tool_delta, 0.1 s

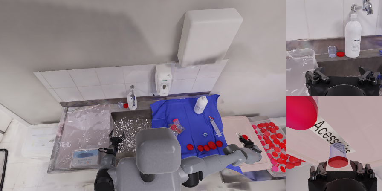R 900 1444 501, 37 66 66, -87 0 49, 65. L -238 1257 510, 9 29 95, 100 0 -10, 89. Camera 1710, -2 83 56, 100 2 0

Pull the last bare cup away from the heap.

R500500500500500500504
